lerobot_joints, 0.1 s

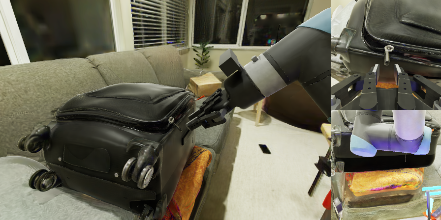R joints -200 -56 116 -194 -71 -25, 702 -35 377, 73 7 -67, 18 -98 9, 28. Camera 590 325 570, 43 -80 -40, -89 -46 -3
{"j1.pos": -200.5, "j2.pos": -55.8, "j3.pos": 115.8, "j4.pos": -194.4, "j5.pos": -71.2, "j6.pos": -25.4, "grip.pos": 33}

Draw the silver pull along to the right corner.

{"j1.pos": -200.4, "j2.pos": -56.0, "j3.pos": 115.7, "j4.pos": -194.5, "j5.pos": -71.2, "j6.pos": -25.4, "grip.pos": 33}
